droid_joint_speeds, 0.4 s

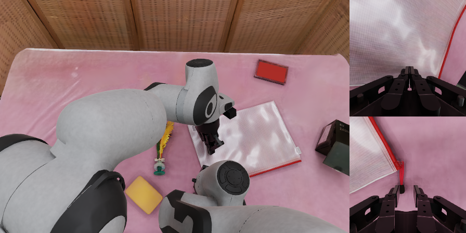R joints 16 9 16 -163 39 175 47, 321 -83 33, 2 13 -99, -99 16 0, 25. L joints -15 41 -18 -101 -15 121 -12, 452 -124 45, -47 -20 -86, -68 -54 49, 1. Camera 235 -10 874, 37 1 -93, 5 -100 0

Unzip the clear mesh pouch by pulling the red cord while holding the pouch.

[-0.01, 0.00, 0.01, 0.00, -0.01, 0.00, 0.01, 0.70, 0.00, 0.00, 0.01, -0.01, -0.01, 0.00, 0.00, 1.00]
